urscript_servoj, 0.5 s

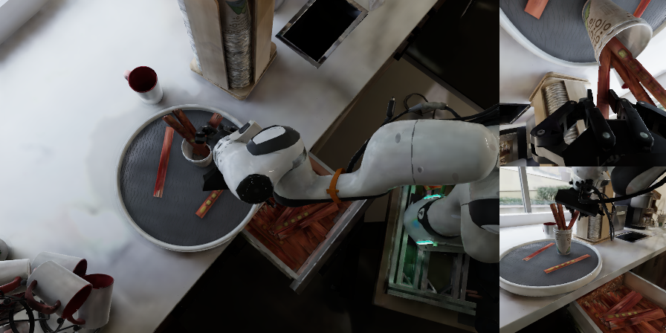R joints 6 11 -2 -111 -56 137 118, 699 -42 196, 45 -53 -72, 89 33 31, 27. Camera 524 262 1131, 6 -23 -97, -97 -26 0
servoj([0.1106, 0.1913, -0.0331, -1.9356, -0.9770, 2.3939, 2.0588])
rq_move(175)

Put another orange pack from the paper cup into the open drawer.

servoj([0.1127, 0.2220, -0.0379, -1.9038, -0.9829, 2.4052, 2.0707])
rq_move(254)
